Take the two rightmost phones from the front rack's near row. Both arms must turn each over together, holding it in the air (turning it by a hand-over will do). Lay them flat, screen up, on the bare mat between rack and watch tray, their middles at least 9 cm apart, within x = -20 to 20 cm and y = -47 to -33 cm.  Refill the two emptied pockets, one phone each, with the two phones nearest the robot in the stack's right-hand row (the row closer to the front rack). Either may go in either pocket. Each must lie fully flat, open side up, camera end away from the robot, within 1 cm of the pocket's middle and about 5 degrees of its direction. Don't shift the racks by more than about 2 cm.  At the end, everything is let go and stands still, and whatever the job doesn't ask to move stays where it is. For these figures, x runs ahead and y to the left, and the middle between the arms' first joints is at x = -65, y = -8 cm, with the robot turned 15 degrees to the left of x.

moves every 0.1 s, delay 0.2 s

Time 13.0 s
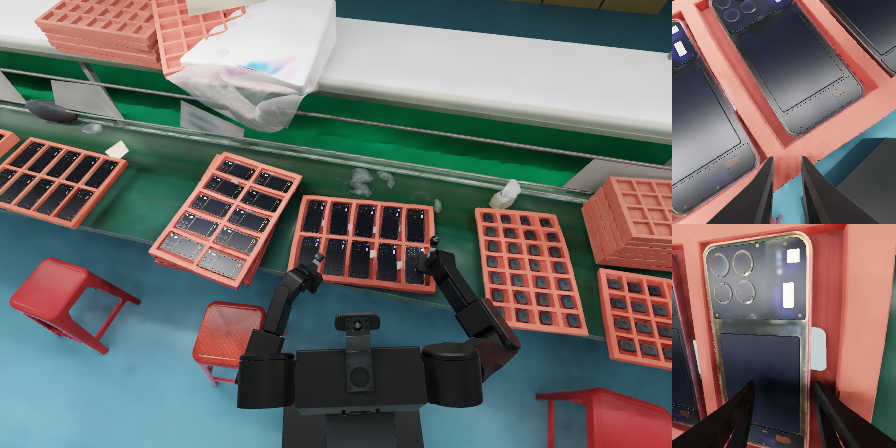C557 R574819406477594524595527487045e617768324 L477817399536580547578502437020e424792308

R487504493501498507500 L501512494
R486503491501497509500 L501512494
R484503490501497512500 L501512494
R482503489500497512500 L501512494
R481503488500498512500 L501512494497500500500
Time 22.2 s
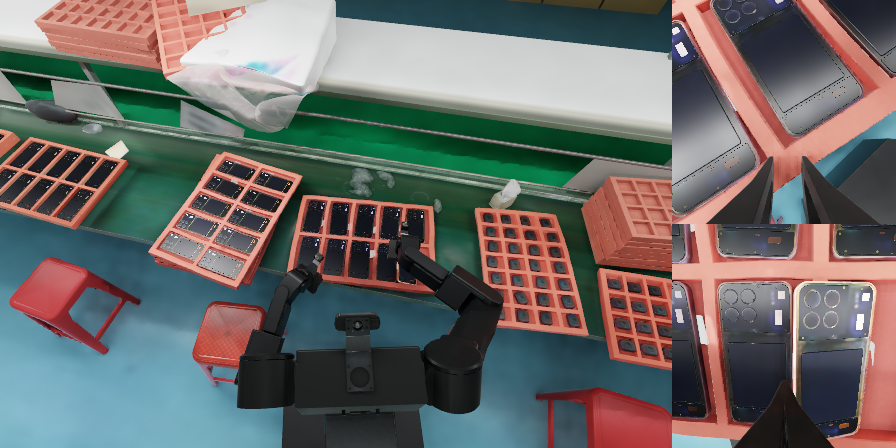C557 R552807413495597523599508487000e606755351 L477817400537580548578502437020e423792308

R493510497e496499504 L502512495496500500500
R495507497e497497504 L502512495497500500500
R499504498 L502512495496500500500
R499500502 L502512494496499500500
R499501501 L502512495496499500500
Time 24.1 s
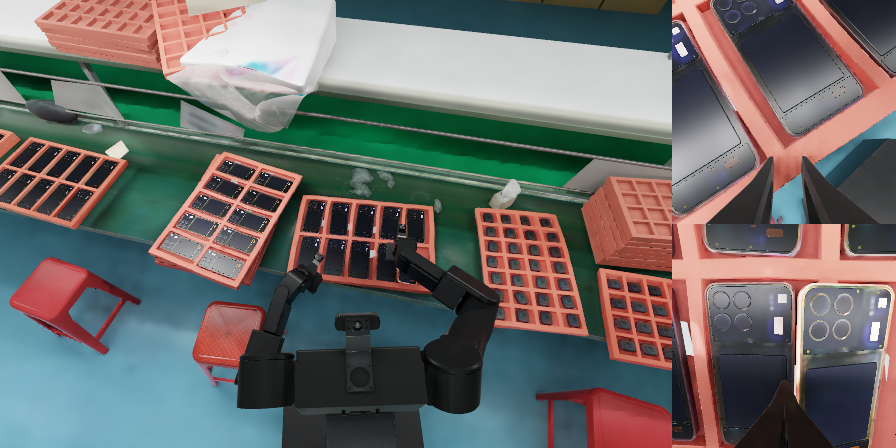C557 R550815414497597523599506488000e604756352 L477817400537580548578502437020e423792308

R508503497 L502512494496500500500
R510502497 L502512495496500500500
R514501497 L502512495496500500500
R515500498 L502512495496500500500
R513500498 L502512495496500500500
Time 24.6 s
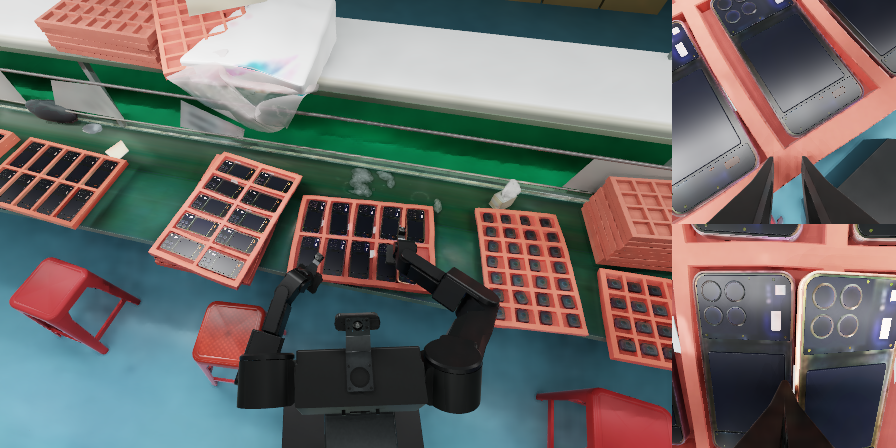C557 R551816413496598522599506489000e604757351 L477817400537580548578502437020e423792308

R513500497 L502512495496499500500
R513500497 L502512495496499500500
R513501497 L502512494496500500500
R511500497 L502512494496500500500
R510500497 L502512495496500500500
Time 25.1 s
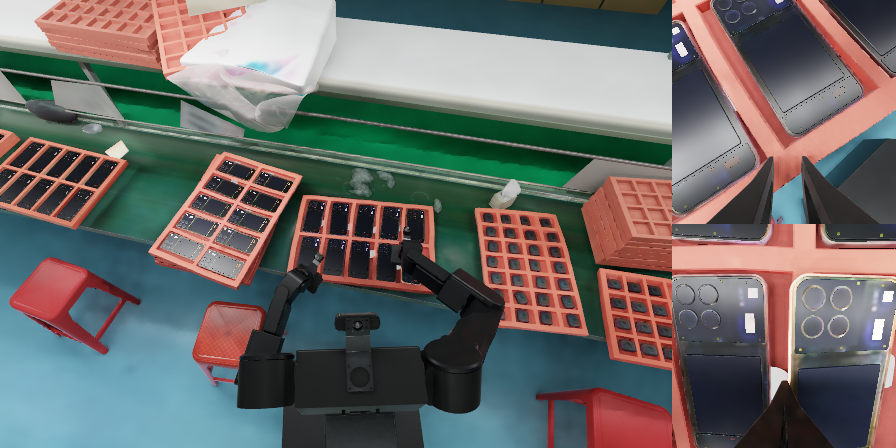C557 R556816413497598522599506489000e607756349 L477817400537580548578502437020e423792308

R511500497 L502512495496500500500
R509501497 L502512495496500500500
R508501497 L502512495496500500500
R506501497 L502512495496500500500
R506501497 L502512495496500500500
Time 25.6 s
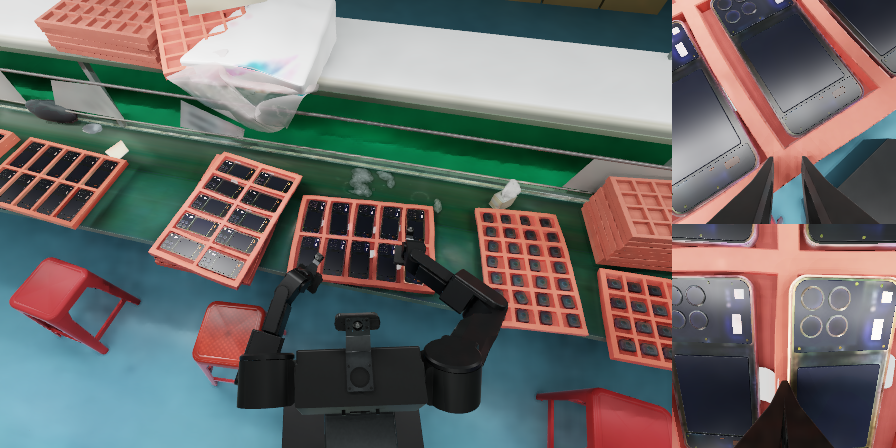C557 R558816413496597522599506489000e609756348 L477817400537580548578502437020e423792308

R505497497 L502512495496499500500
R505494497 L502512495496499500500
R509483496500501502540 L502512495497500500500
R513473495501500505540 L502512495496500500500
R522475495503500509537 L502512494496500500500
R524484494503500510517 L502512495496500500500
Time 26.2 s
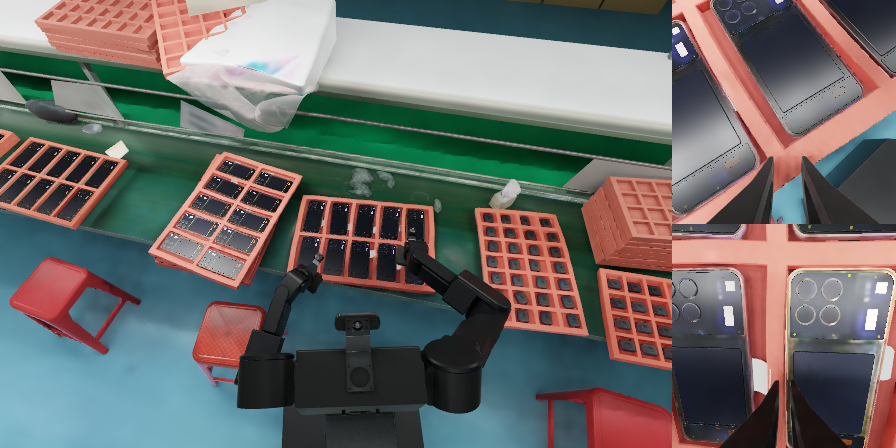C557 R561813410494598520599509488028e613755345 L477817400537580548578502437020e423792308

R523495490502501509505 L502512495496500500500
R516498491501500508500 L502512495496500500500
R508495496501500504500 L502512495496500500500
R506498500502501502500 L502512495496500500500
R503502499502500503500 L502512495496499500500
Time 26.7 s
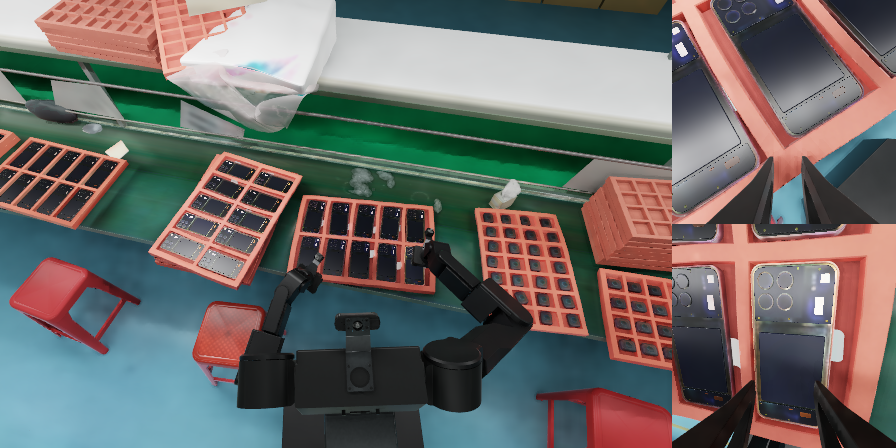C557 R570809408481596522597522488044e622753336 L477817400537580548578502437020e423792308

R505505496500500503500 L502512495496499500500
R508505497500501502500 L502512494496500500500
R507503500501501503500 L502512495496500500500
R509504500 L502512495496500500500
R510506498500502502500 L502512495496500500500
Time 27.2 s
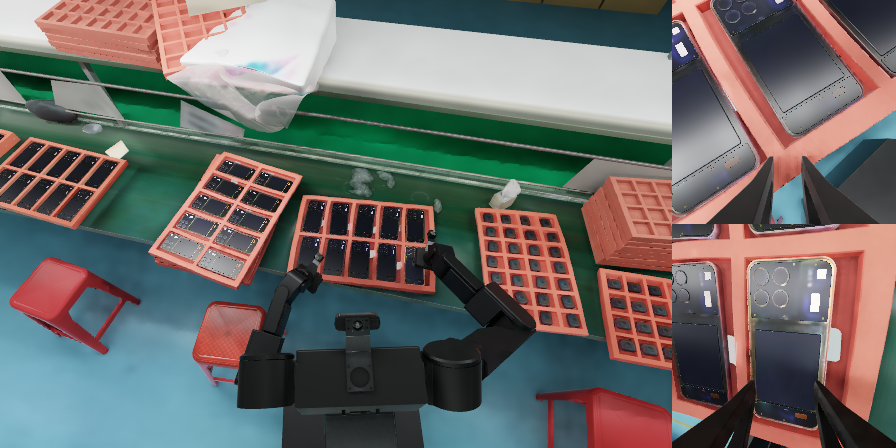C557 R571811407476594523596526490044e624753333 L477817400537580548578502437020e423792308

R508504499 L502512495496500500500
R506501500 L502512495496500500500
R504499501 L502512495496499500500
R503498501 L502512495496499500500
R503498501 L502512495497500500500
